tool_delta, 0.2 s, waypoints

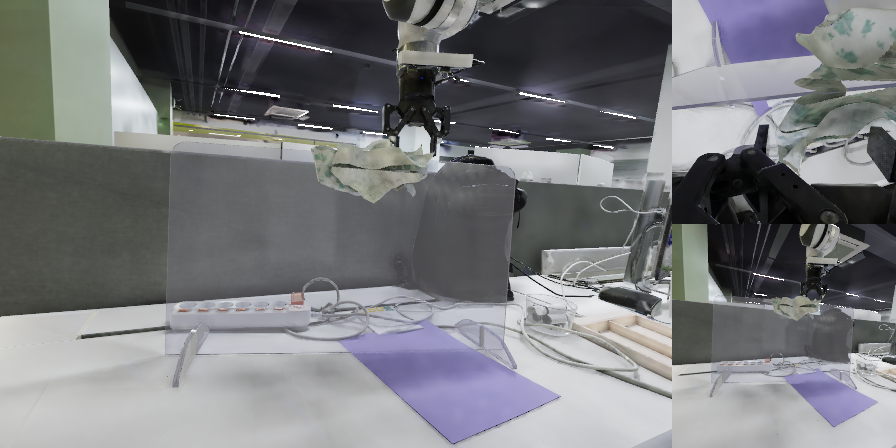R 164 -74 719, 3 99 -12, -100 3 -4, 75. Camera 341, 1 12 99, 100 -6 0

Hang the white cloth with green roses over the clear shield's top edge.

R500501491500500500499
